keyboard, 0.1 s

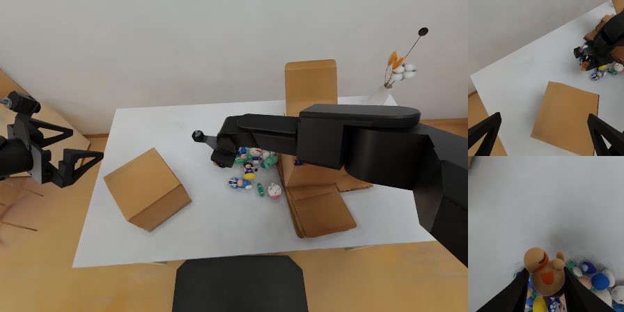R -36 599 325, -17 98 5, 32 1 95, 37. L -313 357 231, 43 64 63, 83 0 -56, 99. Base. Camera 672, 0 87 50, 100 0 0

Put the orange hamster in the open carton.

R> d6 r18 w1 i1 e4 j1 x4
